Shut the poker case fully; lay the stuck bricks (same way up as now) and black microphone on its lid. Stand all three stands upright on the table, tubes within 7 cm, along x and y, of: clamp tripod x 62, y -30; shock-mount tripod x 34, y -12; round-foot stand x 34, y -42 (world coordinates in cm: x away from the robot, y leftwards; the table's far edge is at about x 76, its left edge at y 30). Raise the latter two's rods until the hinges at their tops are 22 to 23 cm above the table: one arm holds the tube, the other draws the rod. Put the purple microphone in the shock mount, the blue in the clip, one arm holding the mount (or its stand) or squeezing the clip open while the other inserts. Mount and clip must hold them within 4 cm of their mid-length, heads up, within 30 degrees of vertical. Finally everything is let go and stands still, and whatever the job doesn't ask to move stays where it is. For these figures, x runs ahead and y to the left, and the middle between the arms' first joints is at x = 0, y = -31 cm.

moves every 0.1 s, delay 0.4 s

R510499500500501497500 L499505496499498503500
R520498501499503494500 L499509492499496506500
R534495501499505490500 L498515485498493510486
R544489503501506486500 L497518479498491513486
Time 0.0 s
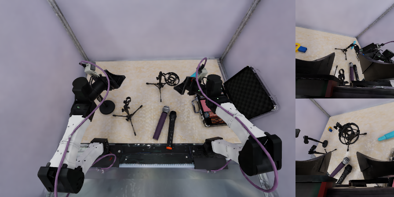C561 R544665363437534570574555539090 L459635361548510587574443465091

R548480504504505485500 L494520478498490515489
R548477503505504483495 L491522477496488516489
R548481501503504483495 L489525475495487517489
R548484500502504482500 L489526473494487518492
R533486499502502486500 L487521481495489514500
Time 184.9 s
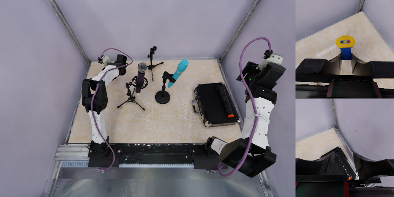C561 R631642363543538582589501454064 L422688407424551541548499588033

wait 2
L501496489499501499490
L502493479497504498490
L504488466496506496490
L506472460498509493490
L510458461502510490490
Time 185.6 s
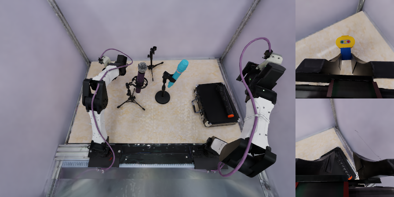C561 R631642363543538582589501454064 L422689407424551541547500588033

L512459474505510491490
L514467474503510491490
L517478470500512491490
L518483461496513490490
L516482468498512490490
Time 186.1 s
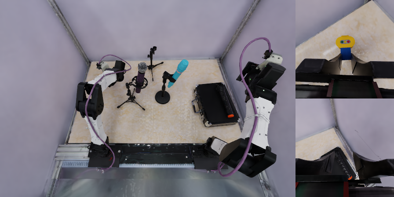C561 R631642363543538582589501454064 L420687391427555540551507585033

L517477468499512490490
L517479464497512491490
L519482455494514491490
L517485462495512492490
L519485461495513491490
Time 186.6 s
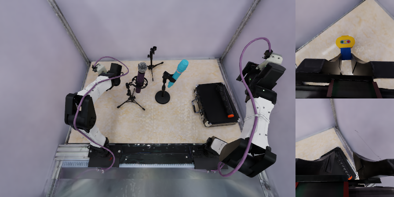C561 R631642363543538582589501454064 L423680378434560546560504580033

L521487460494514492490
L524488453493516491490
L522488460494514492490
L523488460494514492490
L526490460493514493490
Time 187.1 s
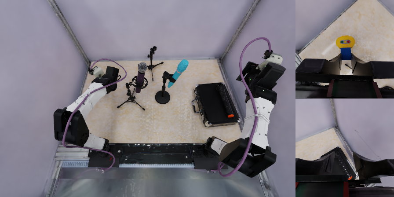C561 R631642363543538582589501454064 L427675365443565551569504572033

L530492455492516493490
L526493461493514494490
L527492461494513494490
L529493461493513494490
L535492458493515494490
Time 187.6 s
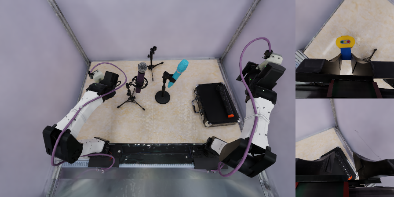C561 R631642363543538582589501454064 L433670354453569555578503562033

L529491465495512493490
L530487467496511493490
L533484470497511492490
L541482469497514492490
L534484474498511493490
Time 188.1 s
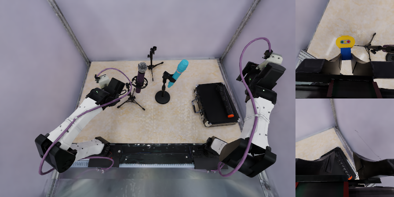C561 R631642363543538582589501454064 L444668342464573558588506546033

L533487475497510494490
L534488476497510495490
L541487475497512496490
L534489480498510496490
L533489482498509497490
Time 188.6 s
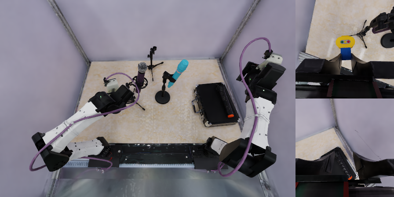C561 R631642363543538582589501454064 L456664334476575562595504531033

L534489484499509497490
L541486484499512497490
L535488486499510497490
L534488488500509497490
L536489488500510497490
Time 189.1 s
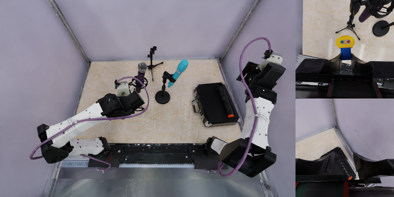C561 R631642363543538582589501454064 L470662327488576564599503515033

L543488487500513497490
L536489490500511497490
L539490492501512496490
L542489492501513496490
L550489491501516496490
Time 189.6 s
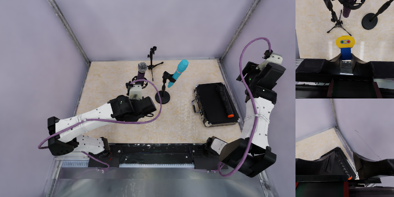C561 R631642363543538582589501454064 L485660323498576565600503500033

L543490492501514496490
L544491493501514495490
L545491493501515495490
L553490492501518494490
L546492492500516495490
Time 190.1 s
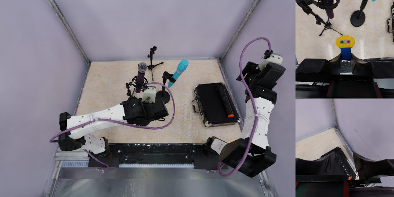C561 R631642363543538582589501454064 L500660321507575566599504485033

L547494492500517494490
L550493492500518494490
L557493491500520493490
L551493490499517493490
L552495491499518492490
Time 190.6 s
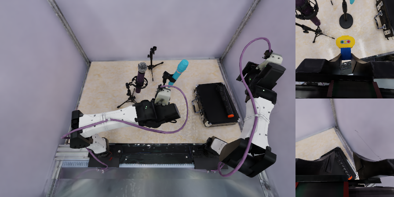C561 R631642363543538582589501454064 L513661320516573566596505471033

L552494492499519492490
L559494493500521491490
L553492493499519491490
L554494494500519491490
L555493494500520490490
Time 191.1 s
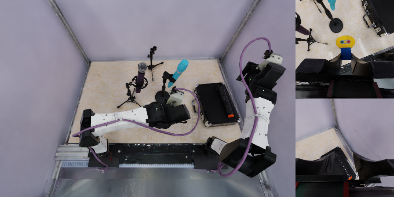C561 R631642363543538582589501454064 L529664321529571564589505454033

L561492496501522489490
L553491496500519490490
L553492498500519490490
L555491499501520489490
L560491500501522488490
